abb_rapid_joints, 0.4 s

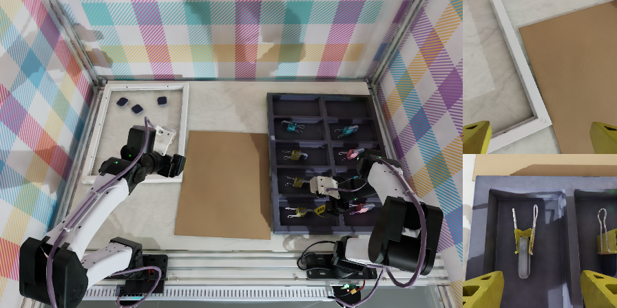R joints -15 76 40 -62 -39 -107, 181 -246 85, 5 63 -77, 100 -2 4, 56. L joints -17 63 45 -31 4 4, 295 205 163, 60 -25 -76, -38 -93 0, 73. Camera -167 10 960, 51 0 -86, 0 -100 -1
T_ROB_R: MoveAbsJ [-14.8,76.2,39.8,-62.4,-38.7,-107.5], vmax, fine, tool0;
T_ROB_R: g_MoveTo 55.5;
T_ROB_L: MoveAbsJ [-16.6,62.6,44.8,-30.9,3.6,4.0], vmax, fine, tool0;
T_ROB_L: g_MoveTo 72.9;

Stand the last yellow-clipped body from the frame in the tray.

T_ROB_R: MoveAbsJ [-19.1,69.2,53.3,-84.1,-36.4,-113.1], vmax, fine, tool0;
T_ROB_R: g_MoveTo 56.0;
T_ROB_L: g_MoveTo 72.5;
